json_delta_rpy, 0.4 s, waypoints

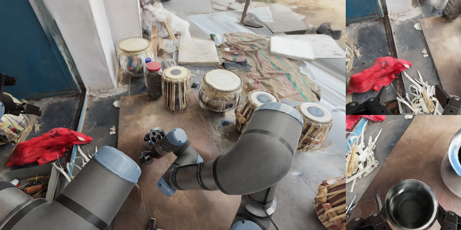R 378 87 88, 14 52 -85, 68 -67 -30, 78. L 381 528 420, 49 -2 -87, -2 -100 2, 87. Camera -106 -54 938, 69 1 -72, 2 -100 1

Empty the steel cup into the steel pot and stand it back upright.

{"right": {"position": {"x": -4.6, "y": 1.2, "z": -23.4}, "rotation": {"roll": 0.5, "pitch": -15.1, "yaw": 4.3}, "grip": 0.44}}
